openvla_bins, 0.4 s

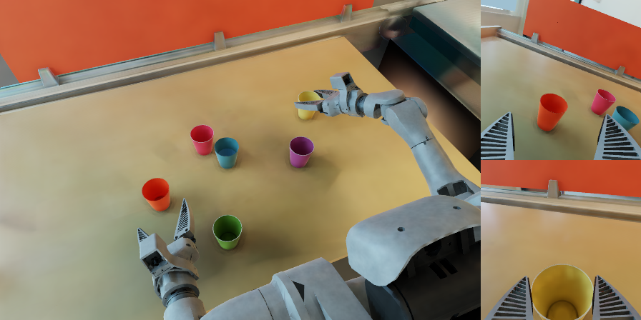R 240 -219 1191, -53 -21 82, 78 -51 37, 89. L -187 141 811, -32 -48 82, 84 -54 1, 119. Camera 903, 0 -60 -80

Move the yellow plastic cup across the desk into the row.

128 121 117 129 128 128 102 128 128 128 128 128 128 253
